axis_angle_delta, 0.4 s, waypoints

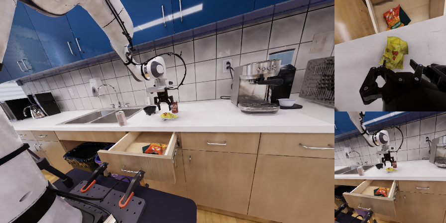R 625 -91 258, -2 0 -100, 17 99 0, 84. Camera -11 -343 464, 89 33 -30, 30 -94 -14

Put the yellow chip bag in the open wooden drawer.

position: 0.6 -0.5 -4.0; rotation: -0.34 -0.82 -0.46 1.0; gripper: 8.5
